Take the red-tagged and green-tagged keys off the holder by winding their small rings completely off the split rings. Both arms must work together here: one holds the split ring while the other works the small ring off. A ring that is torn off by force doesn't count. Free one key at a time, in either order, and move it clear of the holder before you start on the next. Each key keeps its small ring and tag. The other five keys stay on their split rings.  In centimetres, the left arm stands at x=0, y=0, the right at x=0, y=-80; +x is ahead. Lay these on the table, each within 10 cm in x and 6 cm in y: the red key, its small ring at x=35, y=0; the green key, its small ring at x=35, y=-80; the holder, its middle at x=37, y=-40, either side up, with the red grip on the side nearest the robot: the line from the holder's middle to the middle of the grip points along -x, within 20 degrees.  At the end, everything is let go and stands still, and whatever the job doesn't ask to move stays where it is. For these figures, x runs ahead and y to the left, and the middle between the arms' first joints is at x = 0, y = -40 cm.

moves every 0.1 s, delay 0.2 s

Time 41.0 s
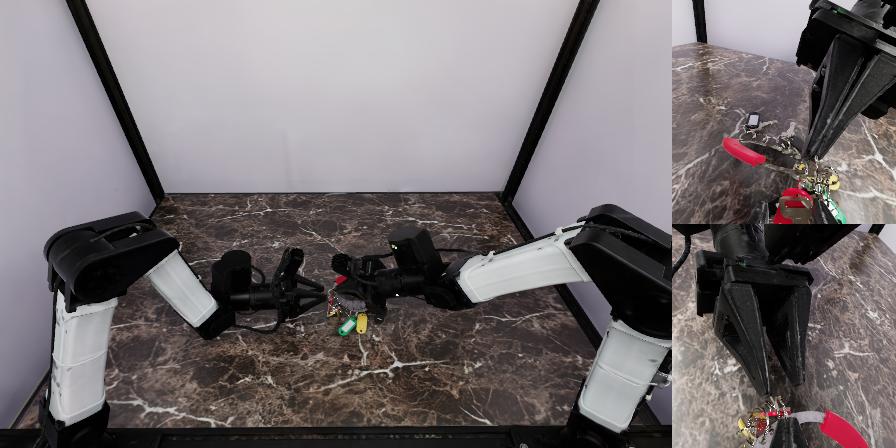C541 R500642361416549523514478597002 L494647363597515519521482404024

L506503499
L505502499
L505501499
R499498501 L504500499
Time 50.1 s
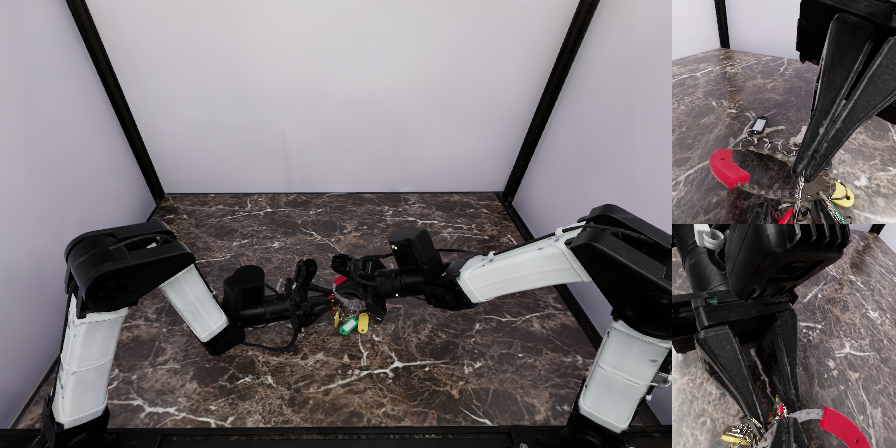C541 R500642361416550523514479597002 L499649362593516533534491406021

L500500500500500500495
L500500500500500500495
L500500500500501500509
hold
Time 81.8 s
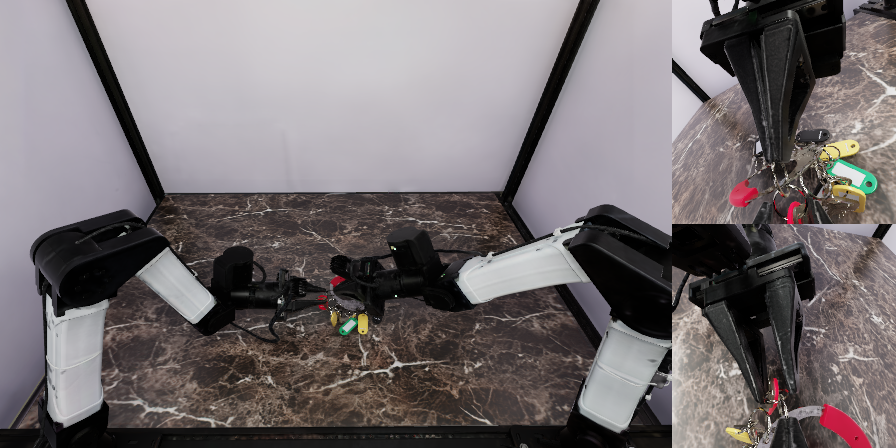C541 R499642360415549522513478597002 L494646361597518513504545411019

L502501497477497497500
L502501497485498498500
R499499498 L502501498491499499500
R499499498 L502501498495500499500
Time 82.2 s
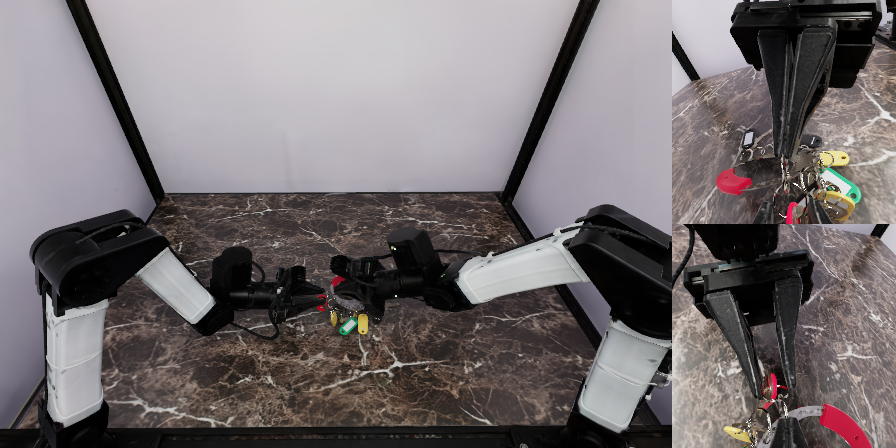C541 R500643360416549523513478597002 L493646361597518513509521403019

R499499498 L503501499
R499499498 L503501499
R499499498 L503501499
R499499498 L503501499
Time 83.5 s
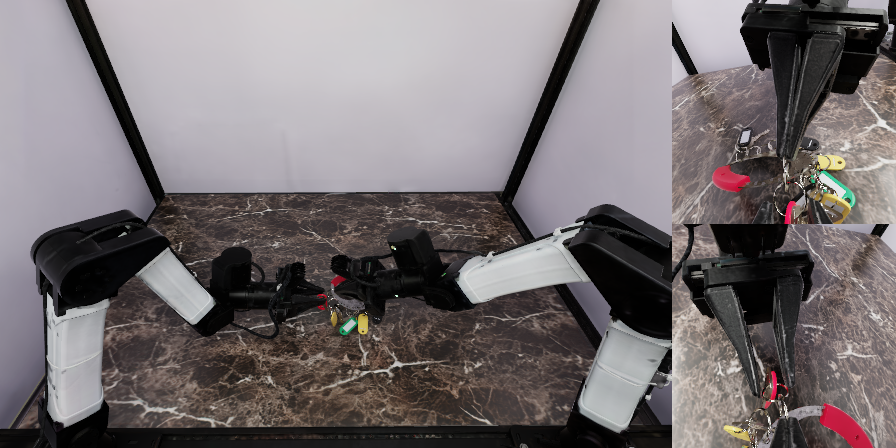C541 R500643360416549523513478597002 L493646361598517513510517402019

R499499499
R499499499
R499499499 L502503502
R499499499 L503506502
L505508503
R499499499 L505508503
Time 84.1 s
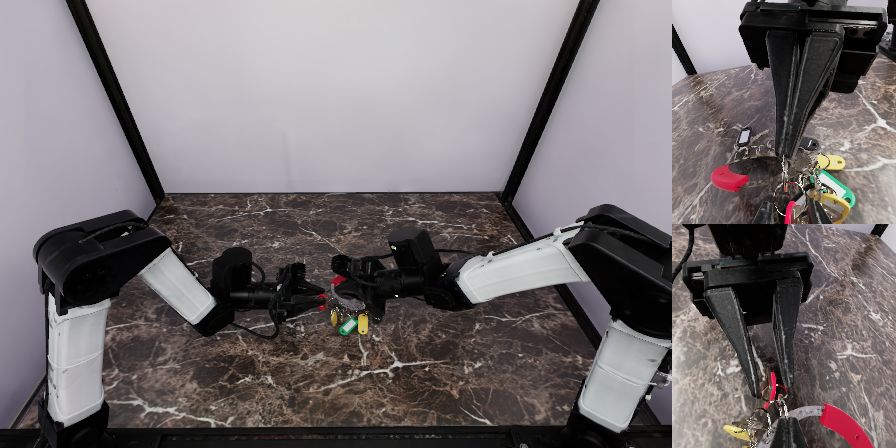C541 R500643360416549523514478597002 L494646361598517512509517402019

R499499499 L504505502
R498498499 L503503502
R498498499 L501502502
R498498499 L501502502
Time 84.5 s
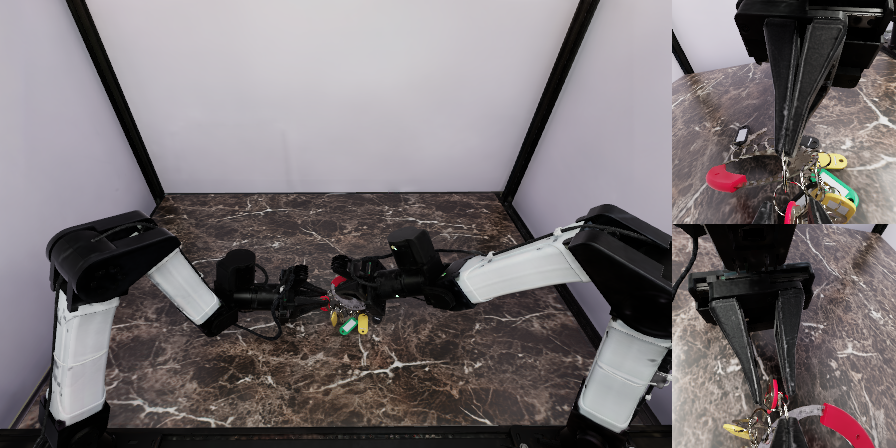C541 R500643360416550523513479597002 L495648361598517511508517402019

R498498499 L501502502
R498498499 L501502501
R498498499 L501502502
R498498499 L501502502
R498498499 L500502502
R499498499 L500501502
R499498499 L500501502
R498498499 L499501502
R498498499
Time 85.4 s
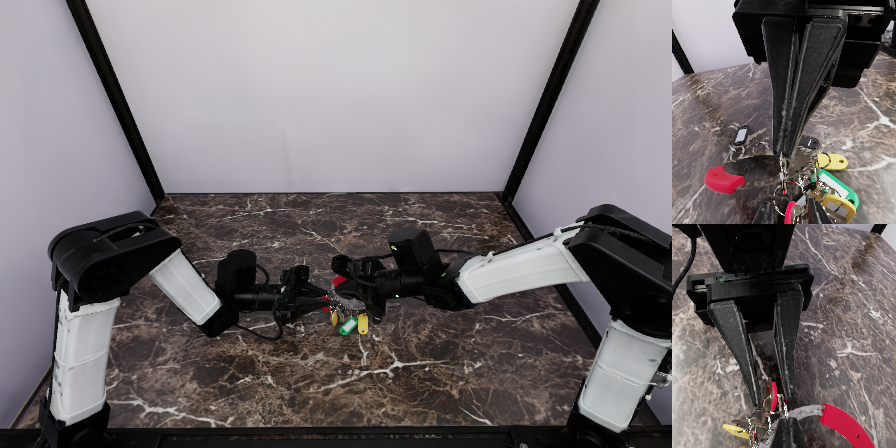C541 R500643360416550523514479597002 L495648361598517512509517402019

R498498499
R499498499 L499501501500499501514
R499498500 L499501500500499501508
hold
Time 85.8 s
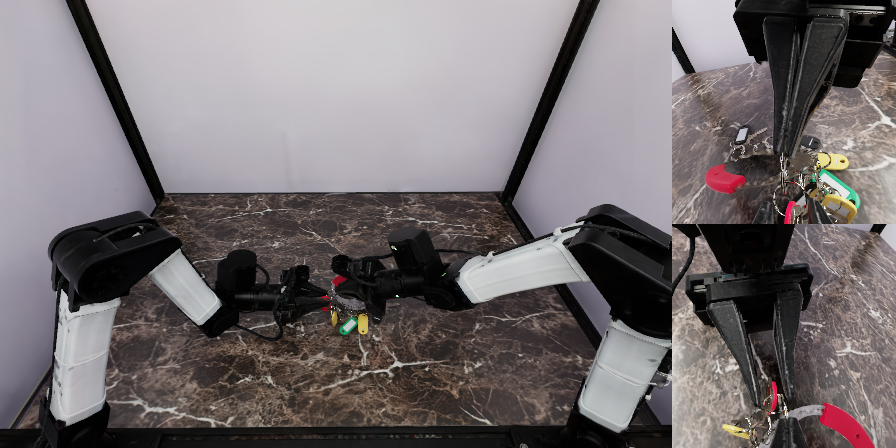C541 R500643361416550523514479597002 L495649362598517512509517402020

hold
L500499499
L500499499
L500498499
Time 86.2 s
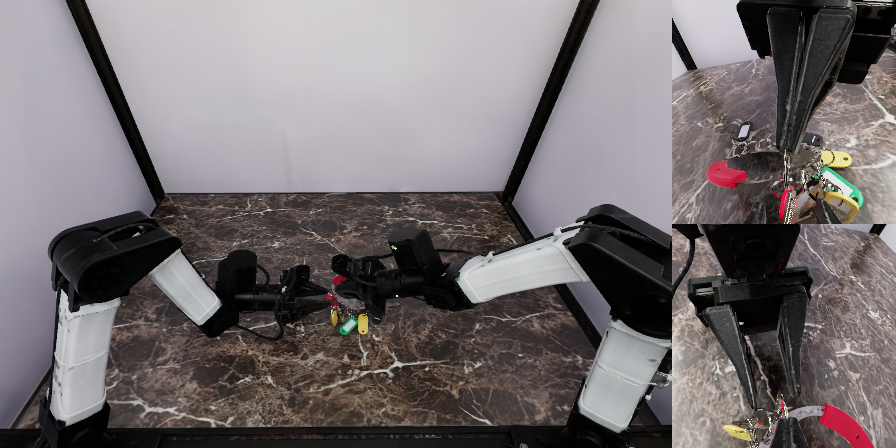C541 R500643361416549523514478597002 L495649362597518514510517402027

L500498499
L500498499
L500498499
L500498499
L500498499
L500498499
L500498499
L500498499
L500498499
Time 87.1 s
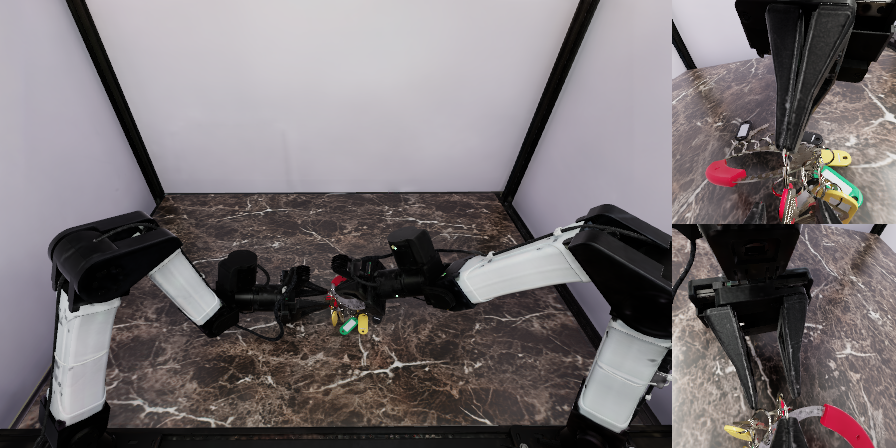C541 R500643360416549523514478597002 L495649362597519513510517402027

L500498499
L500497500
L500497500
L500497500
L500497500
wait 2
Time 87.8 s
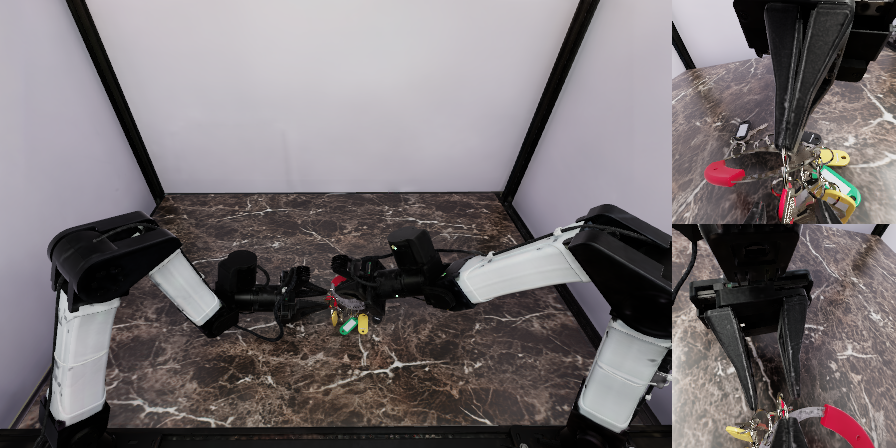C541 R500643360416549522513479597002 L495649362597519513510517402027

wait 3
L501500501493500498500
L501499501486499496500
L502498502479499495500
L502498503476499494500
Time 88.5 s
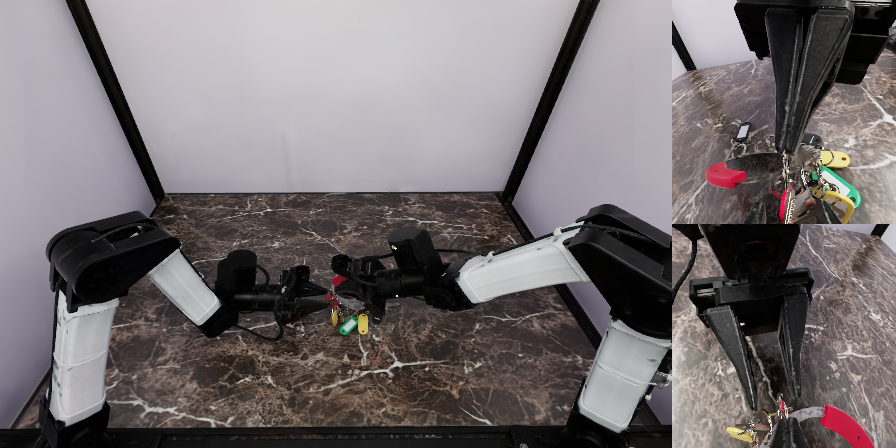C541 R500642360416549522513479597002 L495649362597519513510516402027

L503498503474499493500
L503498504473499492500
L504499505473499492500
L504501506472499492500
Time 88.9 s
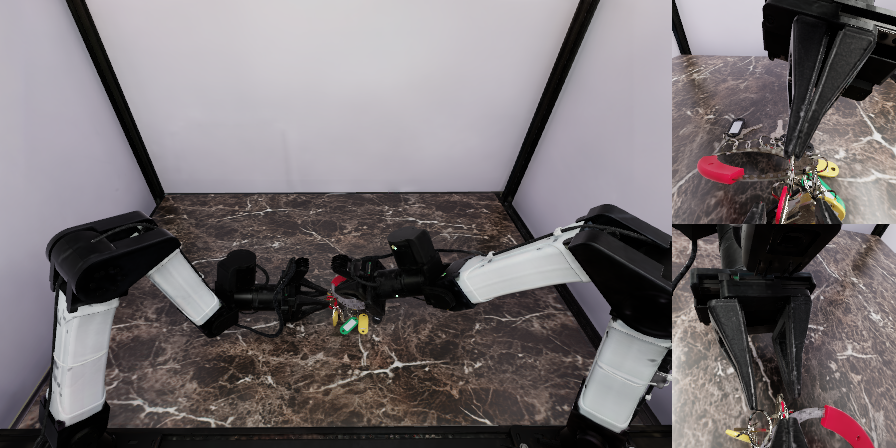C541 R500642360416549522513479597002 L495648361598516512513493401027

L505502506479499494500
L507501505486500495500
L508501505492500497500
L508502506496500498500
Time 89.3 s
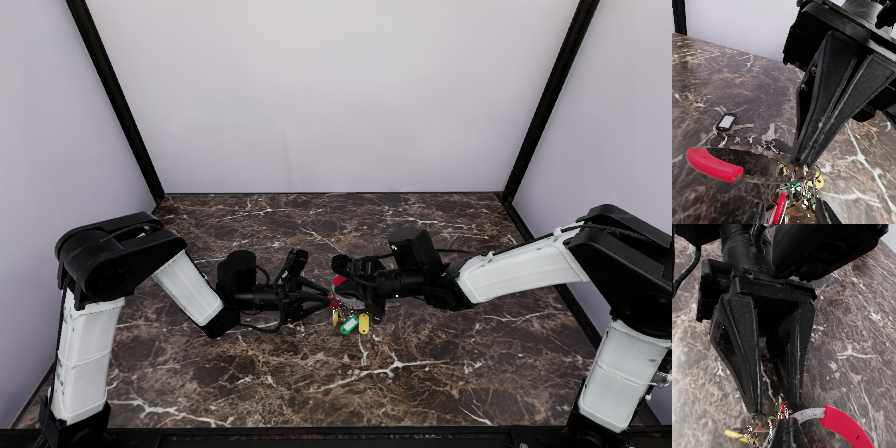C541 R500642360416549522513479597002 L496648361598514511514474405027

L506504506497500498500
L506505504
L505506504
L504507503
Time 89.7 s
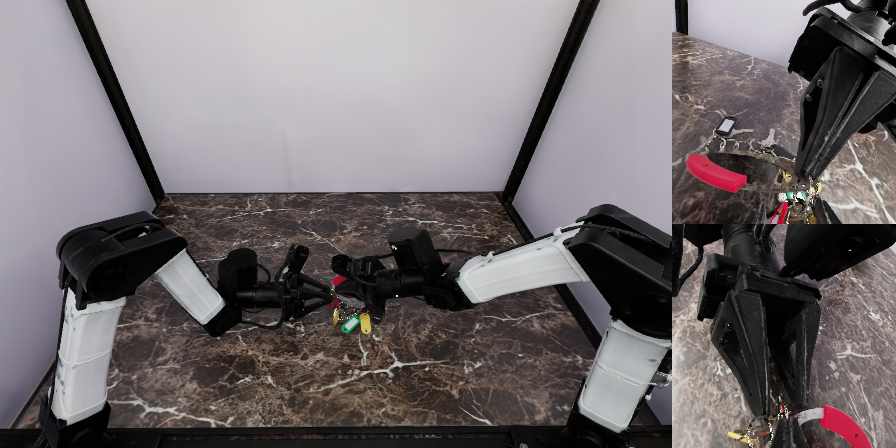C541 R500643360416549523514478597002 L497646362599513511514470406027

L504507503
L504507503
L504506503
R499498499 L502505502
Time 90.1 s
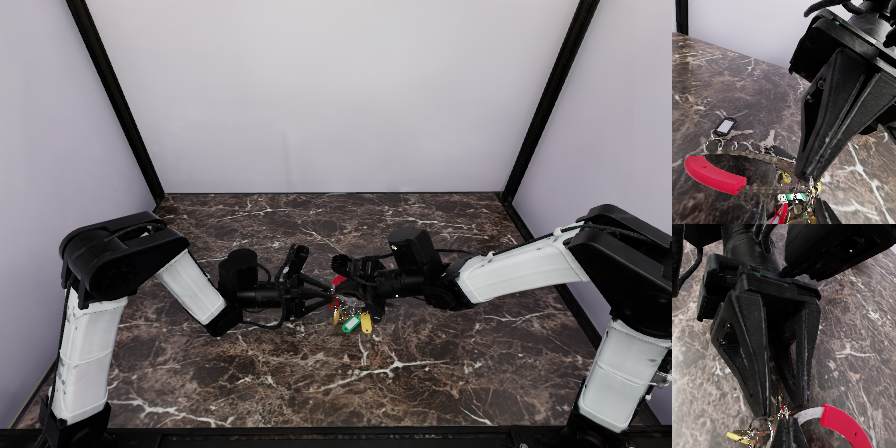C541 R500643361416549523514478597002 L497647362599512511514470406027

R498497499 L501503501
R498497499 L500502500
R498497498 L500502500
R498497499 L500502500
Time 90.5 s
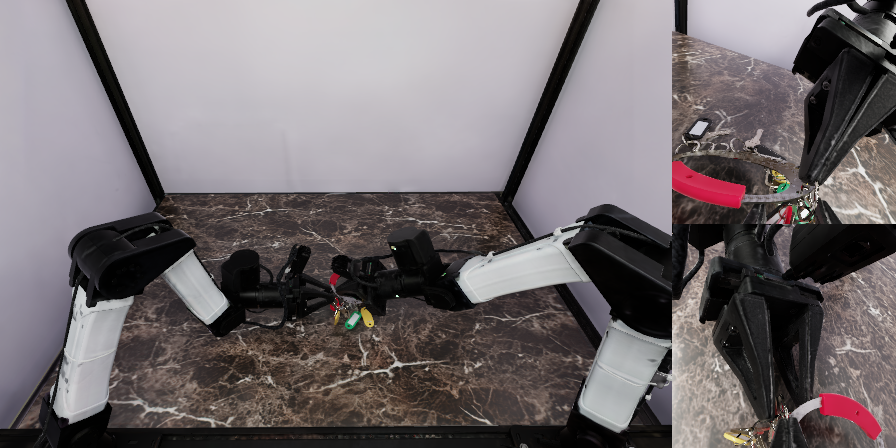C541 R500643361417550524514479597002 L498647363599511510513469406027

R498497499 L500502500
R498497499 L500502500
R498497499 L500502500
R498497499 L500502500
R498497499 L500502500
R498497499 L500502500
R498497499 L500502500
R499497500 L500502500
R499497500 L500502500
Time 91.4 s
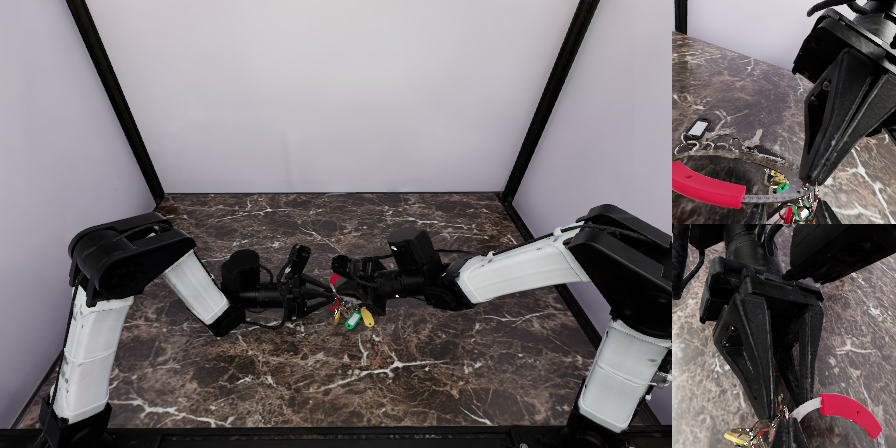C541 R500643361417550523514479597002 L498647363599511510513469406027

R499497500
R499498500 L500502500
R499498500 L500502500
R499498501
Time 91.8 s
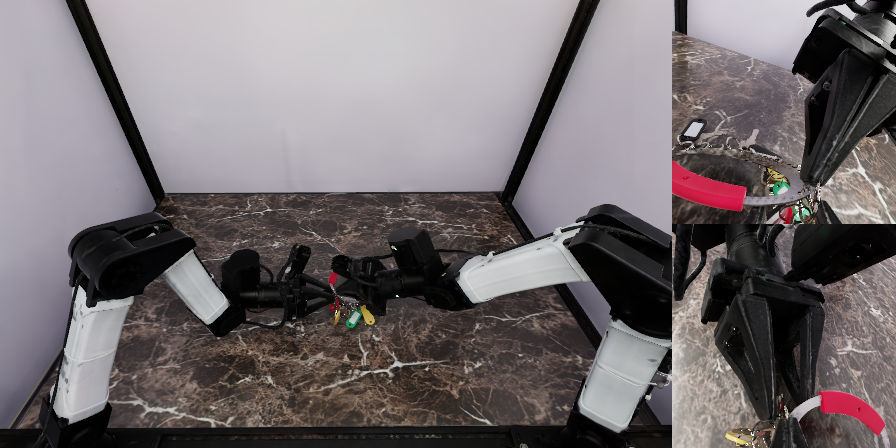C541 R500643361417550523514479597002 L498647363599511510513469406027

R499498501 L499502500
R499498501 L499502500
R499498501
R499498501
R500498501 L499502500
hold
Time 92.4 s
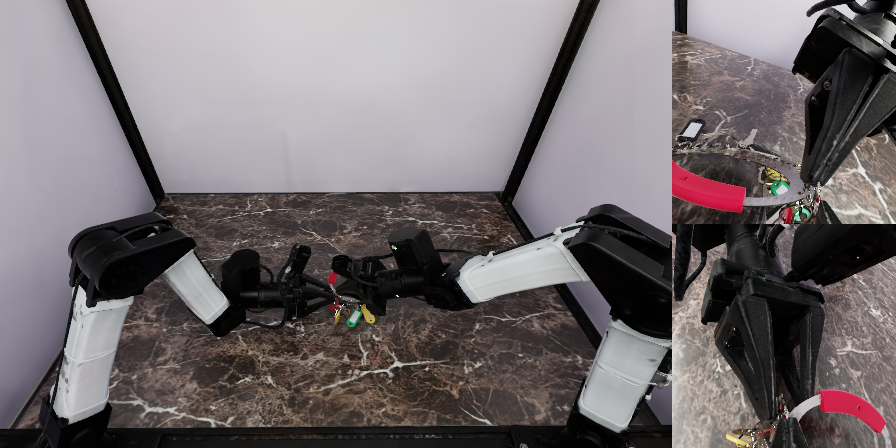C541 R500643361416550523514479597002 L498647363599511510513469406027

hold
hold
hold
hold
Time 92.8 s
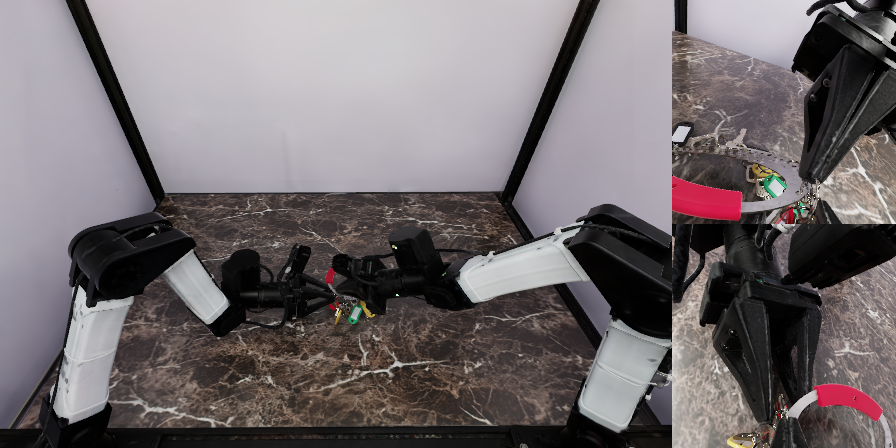C541 R500643361416549523514478597002 L498648363599511510513468406027

hold
hold
R500502499
R500502499
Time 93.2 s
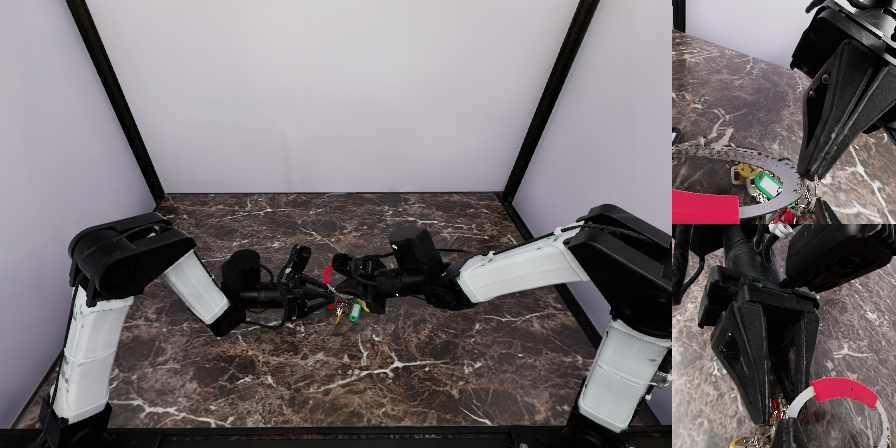C541 R500642361416549524514478596002 L498648363599512510513468406027

R501502499
R501502499
R501503499
R501503499
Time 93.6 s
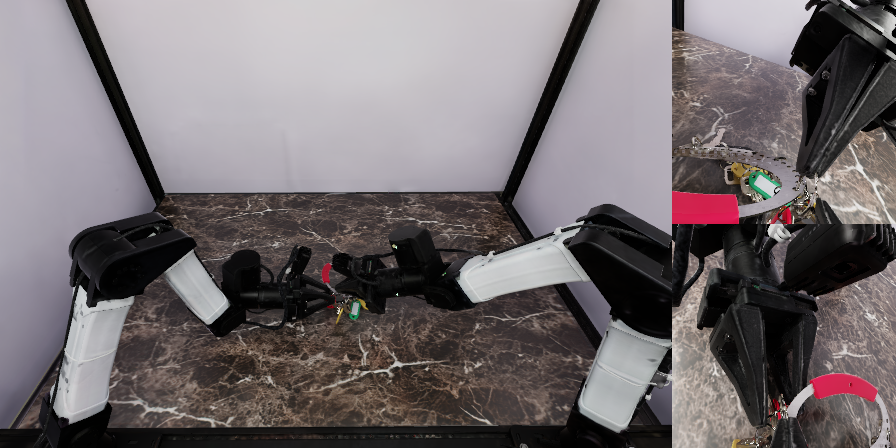C541 R500642361416548524514478596002 L498648362599512509513468406027

R501502499
R501503499
R501502499
R501502499
R501502499
R501502499 L500501500
R501502499 L501502499
R501502499 L503503499
R501502499 L504503499
R500502499 L504501500
L503498502
L502495504
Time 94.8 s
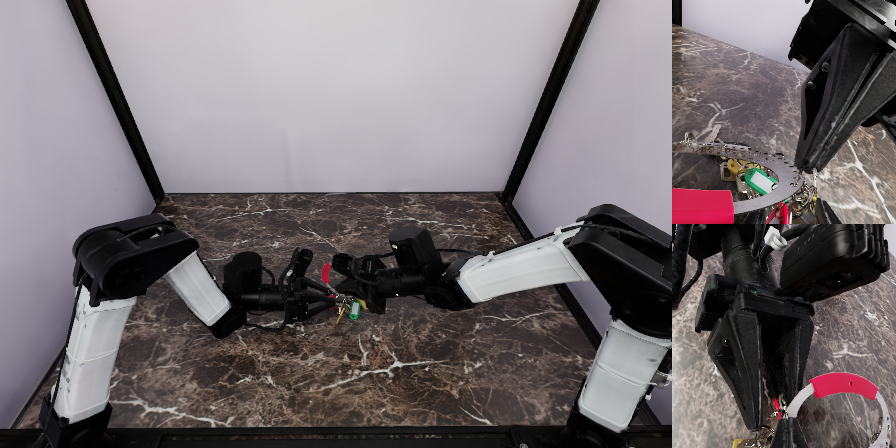C541 R500642361416549523514478597002 L499650361599513508512467407027

L501494504
L501494504
L501494504
L501494504
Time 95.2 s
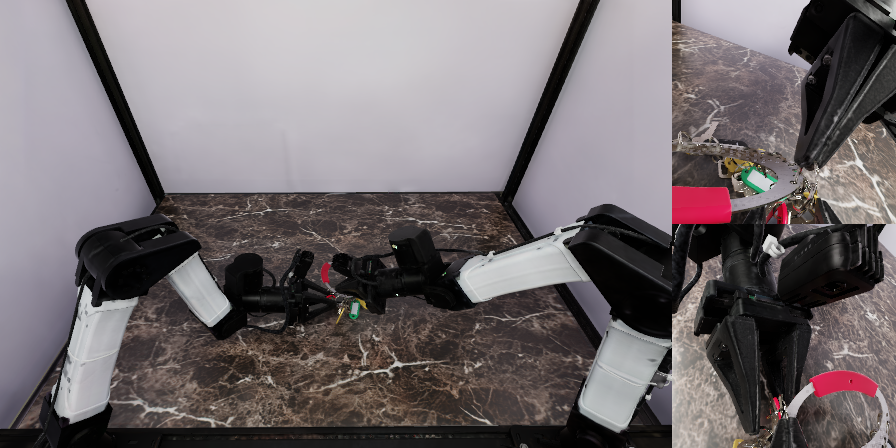C541 R500642361416549523514478597002 L499651361599513508513466407027

L501494504
L501494504
L501495503
L501495502
L501496502
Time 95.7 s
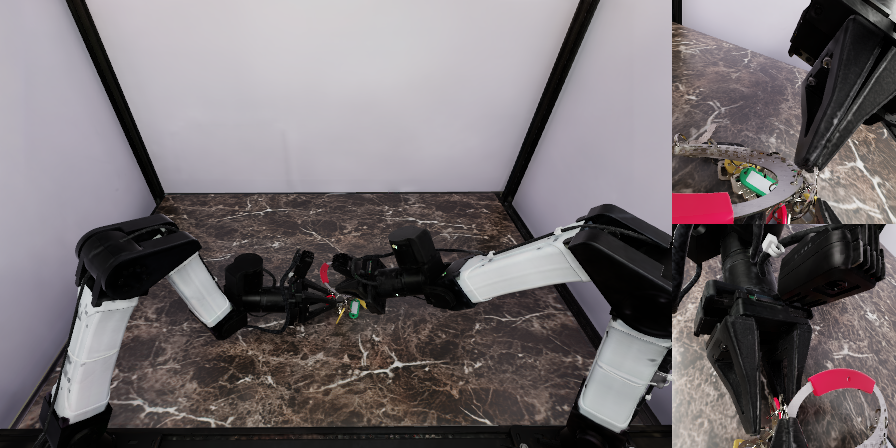C541 R500642361416549523514478597002 L499650361599513509513467406027

L501496501
L501497501
L501497501
L501497501
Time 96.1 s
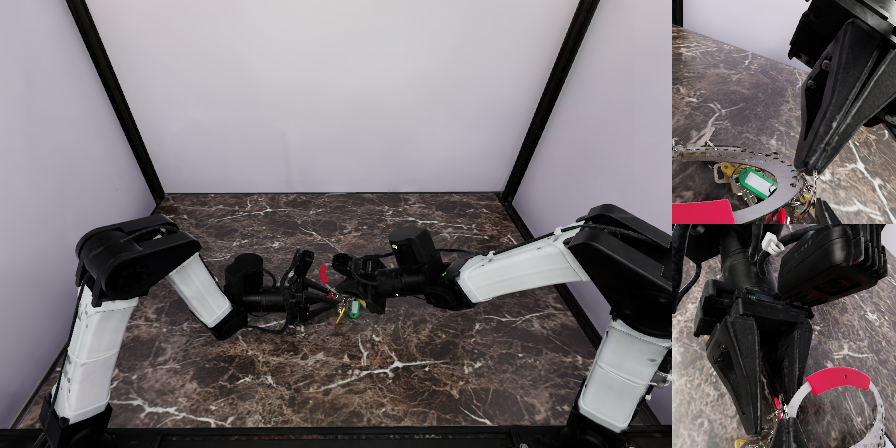C541 R500642361416549523514478597002 L499650361599513509513468406027

L501498500
hold
hold
hold
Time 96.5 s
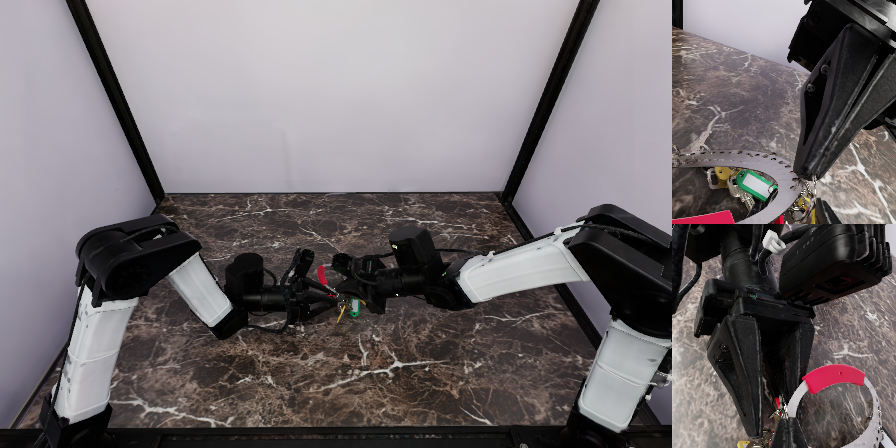C541 R500642361416549523514478597002 L500649362599512509513468406027

hold
L499499500501495501500
L498498501502490502500
L497498501502485503500
L494497503503481504500
L492494504503480504500
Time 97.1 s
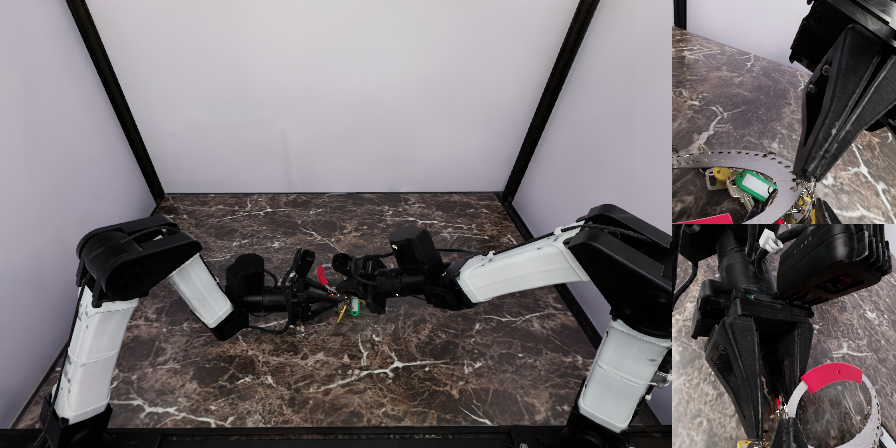C541 R500643361416549524515478596002 L500650362598513513516469406027

L491493505504479504500
L491494505504479504500
L490494505504479504500
L490495505503484503500
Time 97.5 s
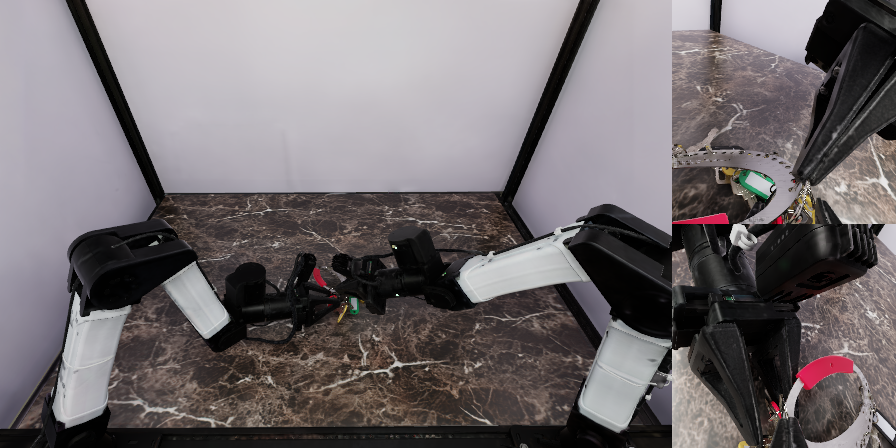C541 R500643361416549524514478596002 L500650362594516529533471410027

L490495505503489502500
L491496503502494501500
L492498500501497501500
L492499499
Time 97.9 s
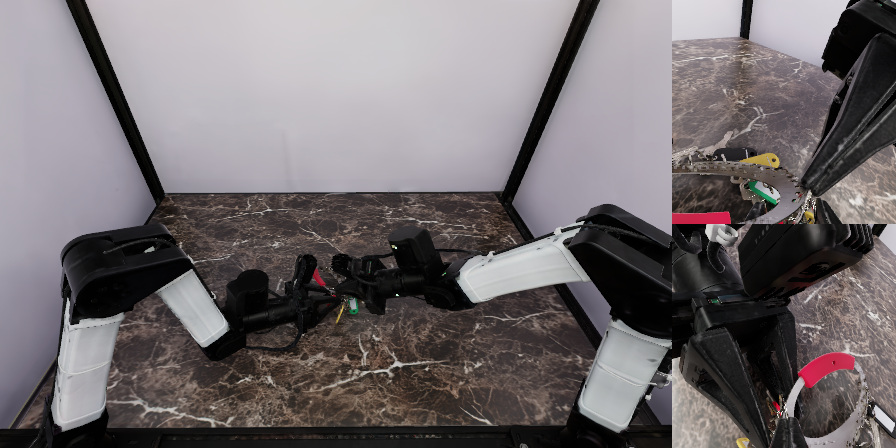C541 R500642361416549523514478597002 L500648363589517542545475414027

L493500498
L494499498
L497499498
R501500502 L499499498
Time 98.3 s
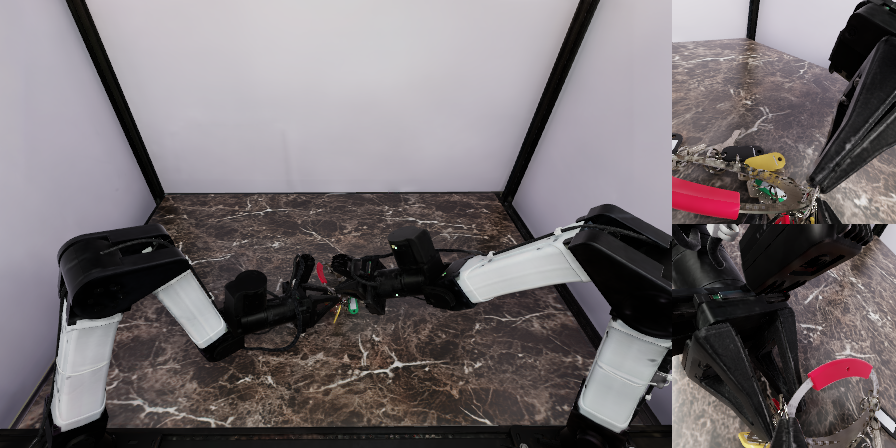C541 R500642361416549523514478597002 L498648363588518544548475416027

R502500502
R502500502
R502500502
R502500502
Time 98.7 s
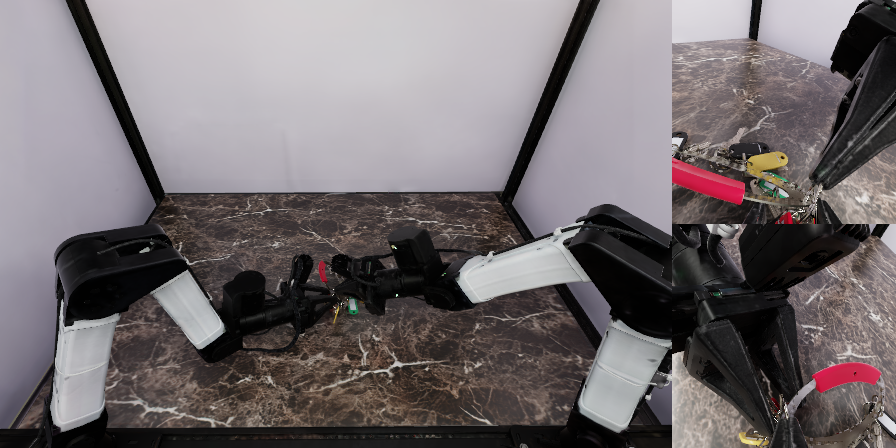C541 R500642360416549522513479597002 L498648363587518545548476416027

R502501502
R502501502
R501501502
L499499499
L499499498
L498498498
L499498498
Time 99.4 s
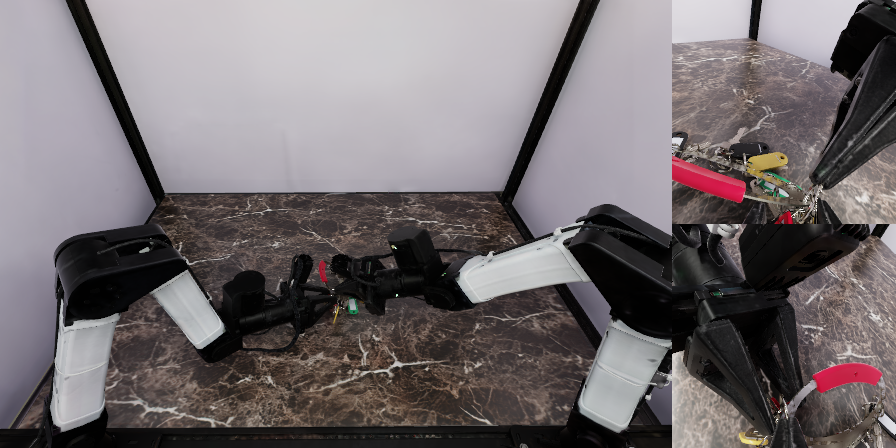C541 R500642360416549522513479597002 L497648363588518545548476416027

L500499498
L500500498
L501501498
L501501498
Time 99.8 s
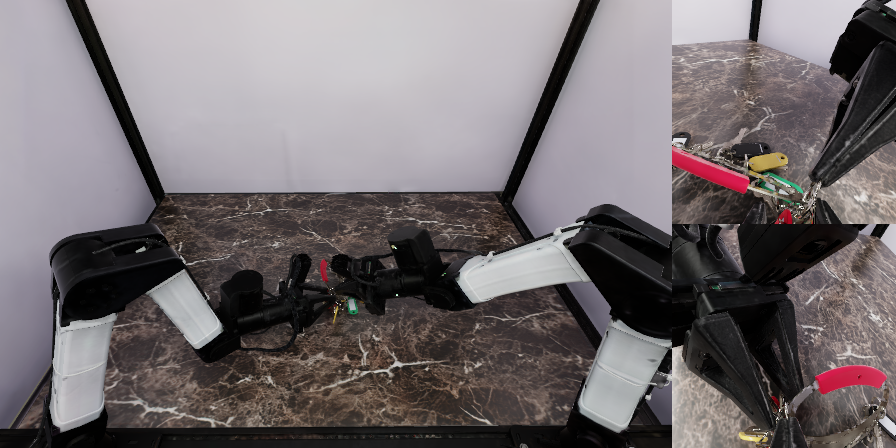C541 R500642360416549522513479597002 L497648363588518545548476416027

L501500498
L501500498
L501500498
hold
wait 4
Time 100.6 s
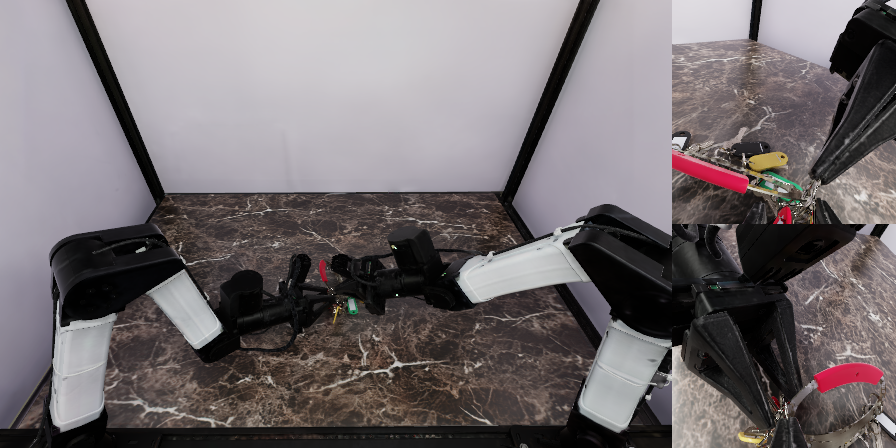C541 R500642360416549523514478597002 L497648363588518545548476416027

hold
hold
hold
hold
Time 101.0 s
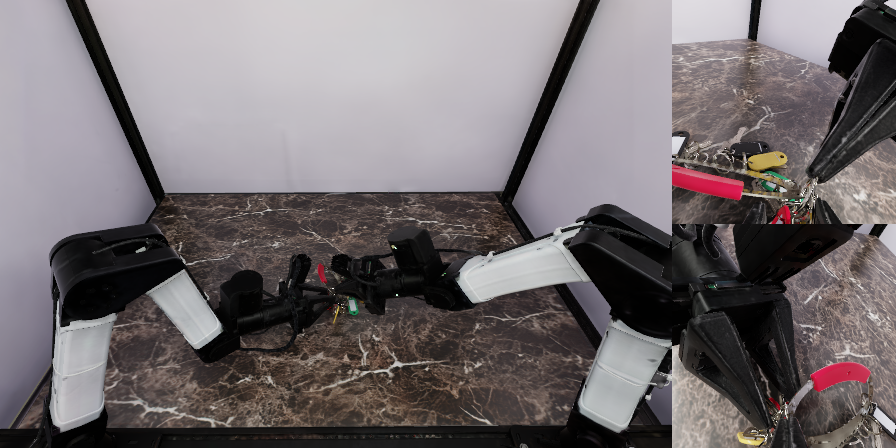C541 R500642361416549523514478597002 L497648362588518545548476416027

hold
hold
hold
hold
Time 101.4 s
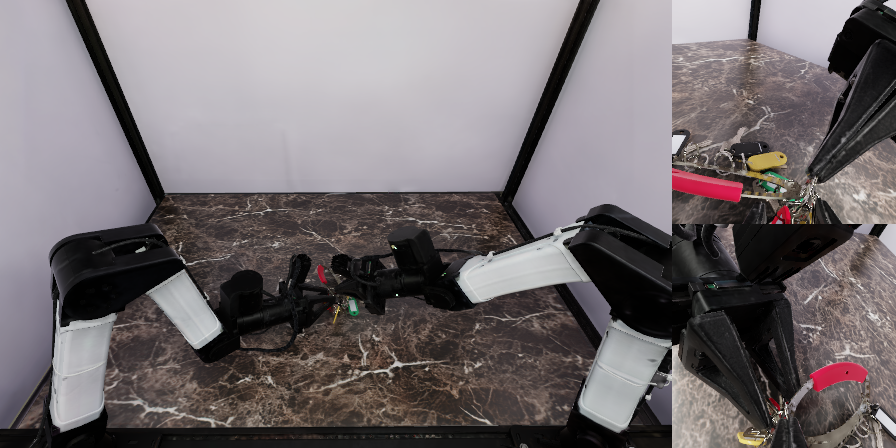C541 R500642361416549523514478597002 L497648362588518544548476415027

hold
hold
L500501500500500500495
L500500501500500500495
L500501501500500500495
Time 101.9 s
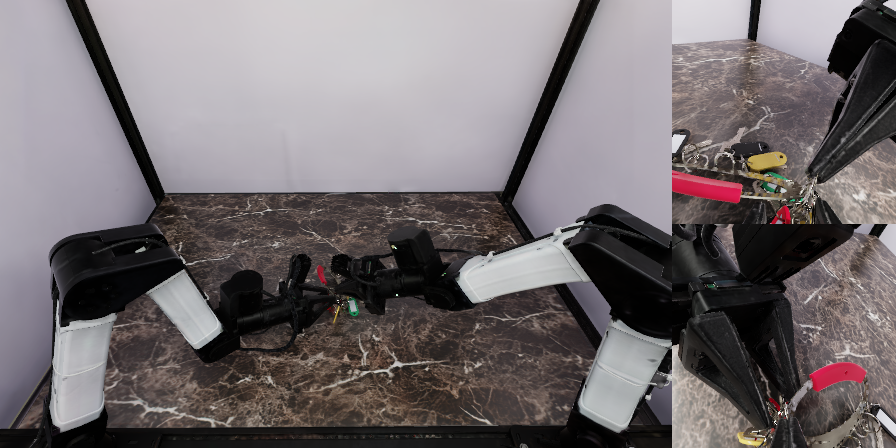C541 R500642361416549523514478597002 L497648362588518544548476415026

L499500502500499500495
L500501501500499500495
L499501502500499500495
L499501501500499500495
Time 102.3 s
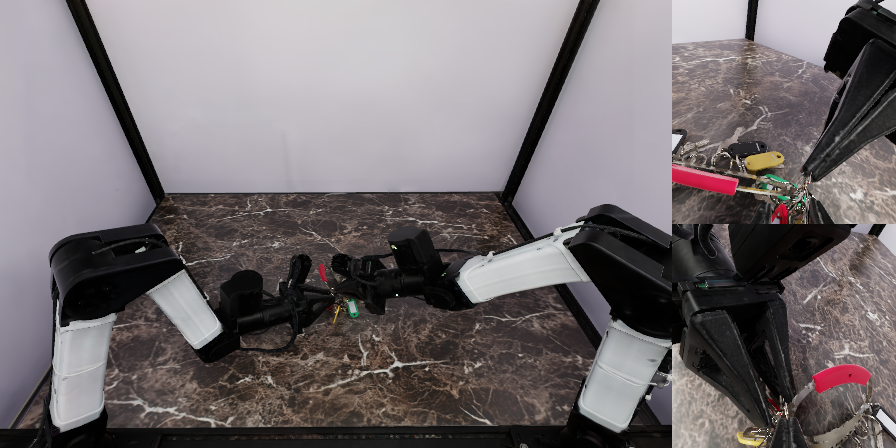C541 R500642361416549523514478597002 L497648362588518543547476415020

L499501501500499500495
L500501501500499500509
hold
hold
